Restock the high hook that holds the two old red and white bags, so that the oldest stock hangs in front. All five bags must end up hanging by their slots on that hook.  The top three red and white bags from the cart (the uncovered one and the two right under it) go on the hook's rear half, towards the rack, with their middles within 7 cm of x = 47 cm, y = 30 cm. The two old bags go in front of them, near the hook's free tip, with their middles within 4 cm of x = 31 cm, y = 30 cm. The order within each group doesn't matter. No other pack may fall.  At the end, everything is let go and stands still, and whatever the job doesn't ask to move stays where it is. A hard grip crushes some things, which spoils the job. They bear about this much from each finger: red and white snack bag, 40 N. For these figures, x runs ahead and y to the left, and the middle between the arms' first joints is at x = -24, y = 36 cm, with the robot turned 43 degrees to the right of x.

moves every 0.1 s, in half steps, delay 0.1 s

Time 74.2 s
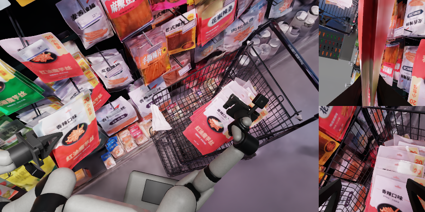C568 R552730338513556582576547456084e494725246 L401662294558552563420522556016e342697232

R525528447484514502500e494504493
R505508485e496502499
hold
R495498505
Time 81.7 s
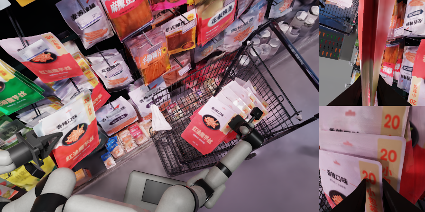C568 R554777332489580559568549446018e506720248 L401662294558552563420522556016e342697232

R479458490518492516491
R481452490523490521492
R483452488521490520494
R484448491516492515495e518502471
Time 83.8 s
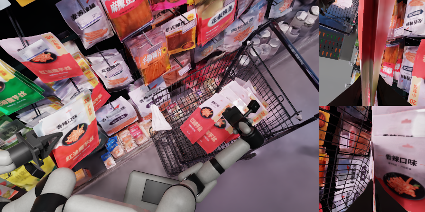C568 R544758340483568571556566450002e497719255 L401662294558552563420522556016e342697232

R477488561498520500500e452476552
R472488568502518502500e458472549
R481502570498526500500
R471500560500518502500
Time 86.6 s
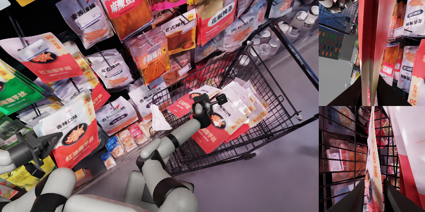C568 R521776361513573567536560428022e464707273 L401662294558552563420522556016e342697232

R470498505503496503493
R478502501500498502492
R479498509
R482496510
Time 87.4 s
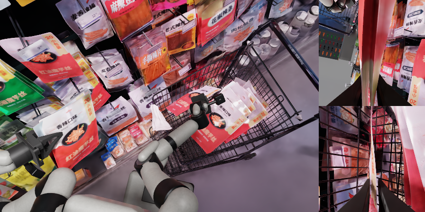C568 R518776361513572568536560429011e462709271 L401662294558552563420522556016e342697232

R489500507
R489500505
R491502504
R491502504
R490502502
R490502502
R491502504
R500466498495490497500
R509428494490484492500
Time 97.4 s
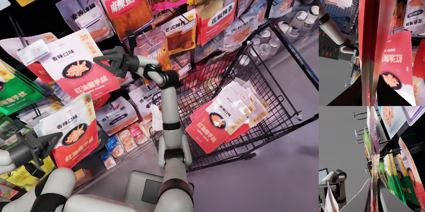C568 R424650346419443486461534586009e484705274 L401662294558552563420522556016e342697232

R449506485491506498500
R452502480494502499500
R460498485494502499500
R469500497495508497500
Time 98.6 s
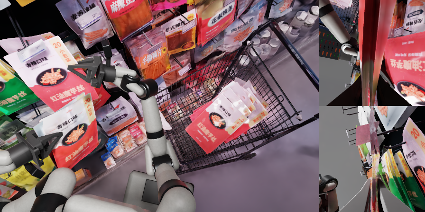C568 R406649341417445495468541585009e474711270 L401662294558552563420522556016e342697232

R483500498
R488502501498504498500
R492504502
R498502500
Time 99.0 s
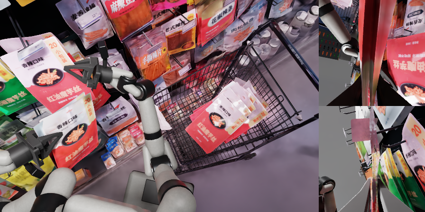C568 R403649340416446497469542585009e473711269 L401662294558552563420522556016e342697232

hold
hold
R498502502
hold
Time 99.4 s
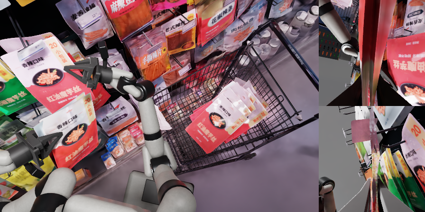C568 R403649340416446497470542585009e472712269 L401662294558552563420522556016e342697232

hold
hold
hold
R498506500
R496510501500502502500
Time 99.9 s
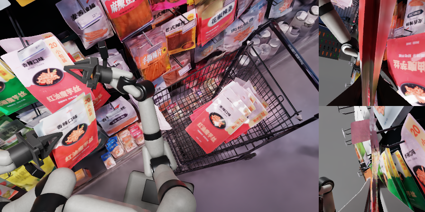C568 R403649340416446498471542586009e472712269 L401662294558552563420522556016e342697232

R496514501
R495516503
R493516506
R493516506
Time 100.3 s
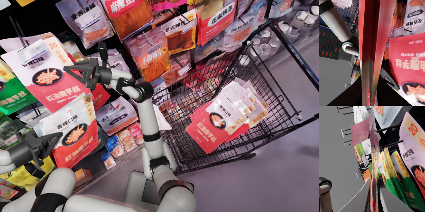C568 R402650341416445499472542586009e472712268 L401662294558552563420522556016e342697232

R493514506
R495514507500500502500
R495512505
R493508506504500501500
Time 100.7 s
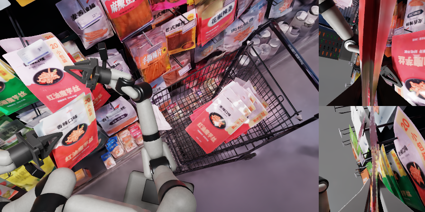C568 R401653342417445500472542586009e472712268 L401662294558552563420522556016e342697232

R494508510506502501500
R494504510506502501500
R494504508508500500500
R492502510508502500500
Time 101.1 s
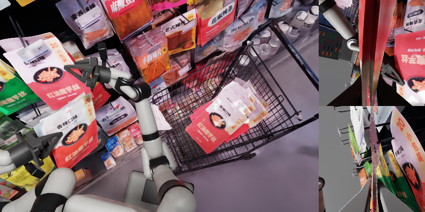C568 R400654344417444499473538588009e472712268 L401662294558552563420522556016e342697232

R494504510508502500500
R495502505
R498502500
hold
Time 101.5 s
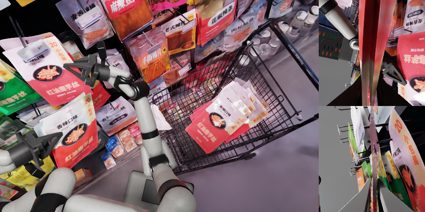C568 R399654346417444498475534590009e472711270 L401662294558552563420522556016e342697232

hold
hold
hold
hold
hold
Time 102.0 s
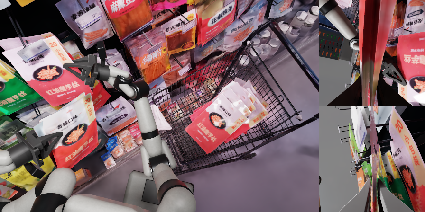C568 R399654346417444498474534590009e472710270 L401662294558552563420522556016e342697232

hold
R499504504504502501500
R496504511509502502500
R495502513511504502500
R495500513511504502500
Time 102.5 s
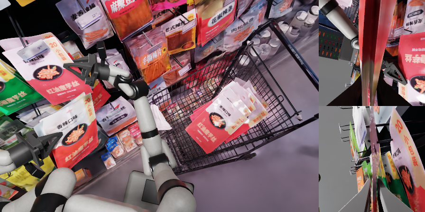C568 R399655347418443496474530592009e472710270 L401662294558552563420522556016e342697232

R497500515513506501500
R497502513511504502500
R497502515509504502500
R498502517509504502500
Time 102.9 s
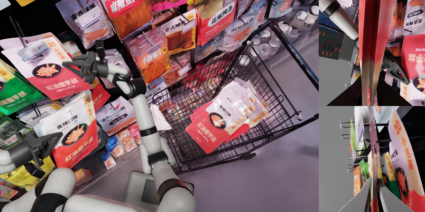C568 R398655349418443493476523594009e471708272 L401662294558552563420522556016e342697232

R498500517509504502500
R498500517509506502500
R498500517509506502500
R500500516509504502500
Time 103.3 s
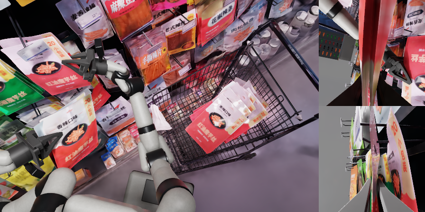C568 R396656351419442491477516596009e470706274 L401662294558552563420522556016e342697232

R498502517509504502500
R498502517507504503500
R496504517507504503500
R498504517507506503500e503482514
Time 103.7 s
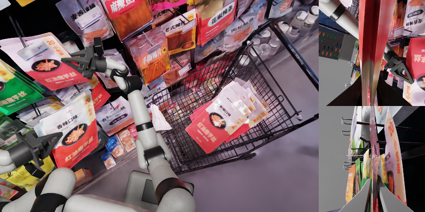C568 R395656353420442488478510597009e469703276 L401662294558552563420522556016e342697232

R496504517507506503500e505480513
R497506515504504501500
R498506511
R499506506
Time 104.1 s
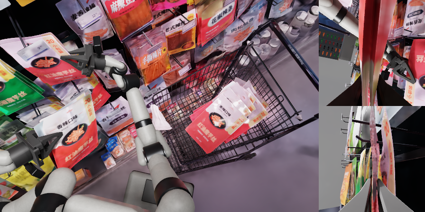C568 R394656355420441487481505598009e469700278 L401662294558552563420522556016e342697232

R503506505
R503504505
R503506505
R503506505
R503504505
R503504505
R503504503
R503504503
R502502502
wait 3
R500500500500500500523
R500500500500500500523
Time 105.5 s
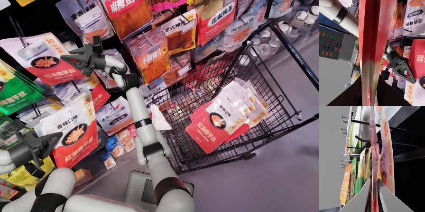C568 R394656356420441488481505598012e468699278 L401662294558552563420522556016e342697232

R498500498502500500516
R495500497
R498502498
hold
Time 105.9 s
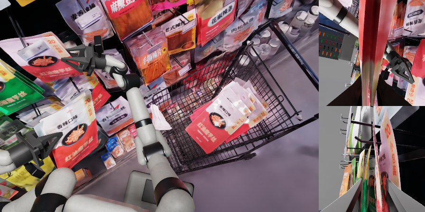C568 R395656356420441488482505598030e469699278 L401662294558552563420522556016e342697232

hold
R525508502
R551516507
R572520508500502498500
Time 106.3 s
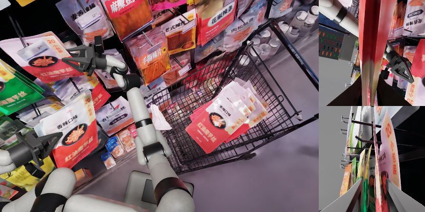C568 R397657356420441487482504598030e469700278 L401662294558552563420522556016e342697232

R576524507497504495500
R548514501
R548510493498508490521
R558504483496514484521
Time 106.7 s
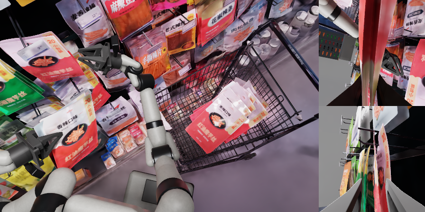C568 R409659357418443490485504599034e476703276 L401662294558552563420522556016e342697232

R564506483496518484512
R564518485494520483519
R565514487494520483518
R563508488494520485511
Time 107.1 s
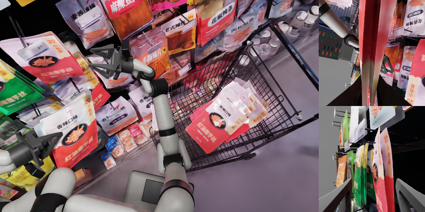C568 R420659354412452501498506600061e486710270 L401662294558552563420522556016e342697232

R535508492496512491500
R527510492496508493519
R529508493496508491519
R534504494498510490511
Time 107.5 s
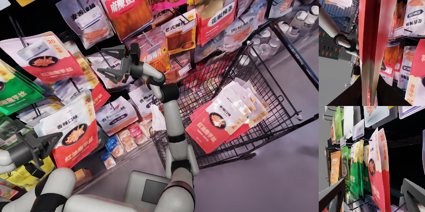C568 R428659352410458509507508599079e492713265 L401662294558552563420522556016e342697232

R525504494496508493500
R519508494497506495500
R520508497497506495500
R518506498497506495500
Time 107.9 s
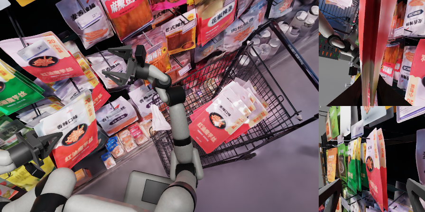C568 R432659350408462514512508599085e495714263 L401662294558552563420522556016e342697232

R516504498497504497500
R516504496497504497500
R514506499497504497500
R508504498
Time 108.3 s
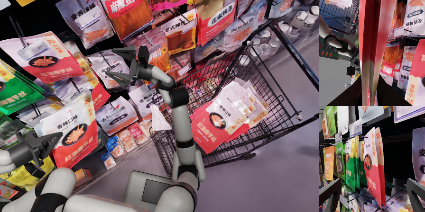C568 R435659350408465517516508598085e497714261 L401662294558552563420522556016e342697232

R504504499
R502504500
R502504502
R502504502
R502504502
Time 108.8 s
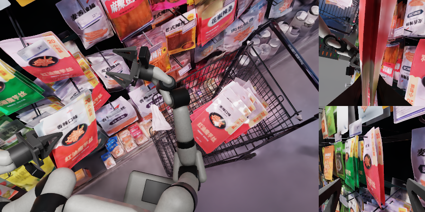C568 R436659350408465518516508598085e497714261 L401662294558552563420522556016e342697232

R502504502
hold
hold
R510504510496504499500e502500500
R539516534487516499500e503502495
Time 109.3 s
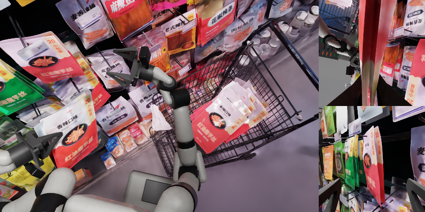C568 R436660350408466519517509598085e498714261 L401662294558552563420522556016e342697232

R580534564477534499500e504506491
R624560586465548500500e505510487
R665588591454560498500e506514482
R699610581446568498500e506514480
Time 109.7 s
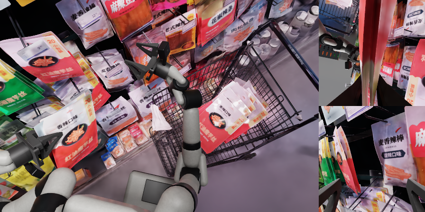C568 R456668364417473549543526587085e498716259 L401662294558552563420522556016e342697232

R728638556438574498500e507516478
R747658519434576499500e506516474
R751670475432574499500e506516472
R739674431431570502500e503516470
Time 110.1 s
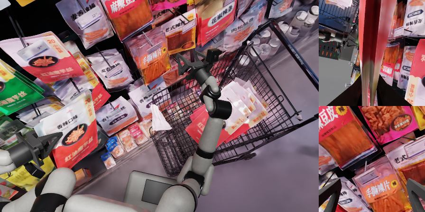C568 R505696373457506590578553534085e500719255 L401662294558552563420522556016e342697232

R715666391433566501500e503516470
R683650368436558500500e502514471
R646628360443550503500e500512473
R609600368453540502500e499510478
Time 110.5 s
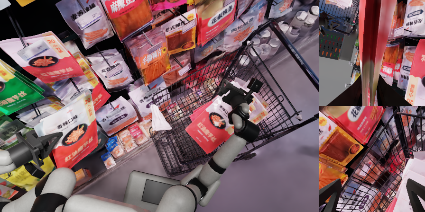C568 R549728351499549587578554470085e501721249 L401662294558552563420522556016e342697232

R572570395466528502500e500508482
R537542436480516501500e500504490
R511516477492506502500e500502498
hold
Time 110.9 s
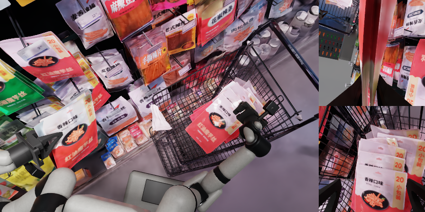C568 R563741332514567573570546445085e501723246 L401662294558552563420522556016e342697232

R498498502
hold
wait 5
R493530506493496506500
R488560509486492511500
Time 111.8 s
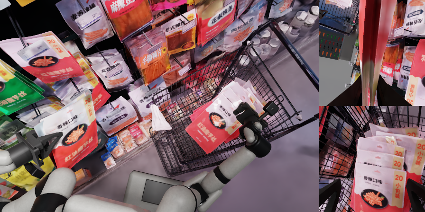C568 R563742332513568573570546445085e501723246 L401662294558552563420522556016e342697232

R484574512480488513500
R492538510489492507500
R498530509493494504500
R495540507491492506500
